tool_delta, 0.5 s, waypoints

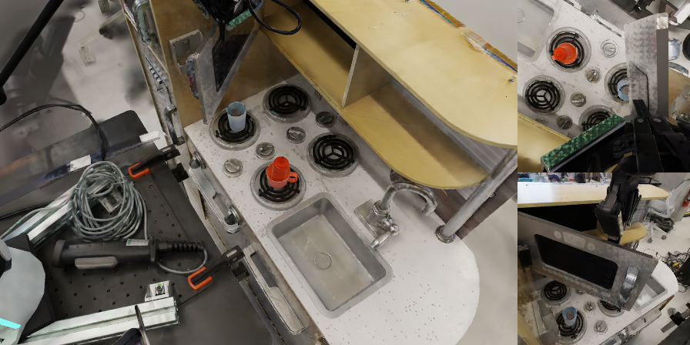R -59 488 583, -5 100 -3, -90 -3 42, 0. Camera 883, 0 85 53, 100 0 0

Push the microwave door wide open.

R499545502506500473501
